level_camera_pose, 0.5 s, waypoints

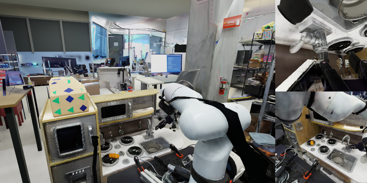R 166 655 1182, -77 64 4, -22 -21 -95, 38. Camera 769, 0 26 97, 100 0 0
R541664545423564504478479405038

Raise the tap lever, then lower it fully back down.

R542666558427559533435453440038
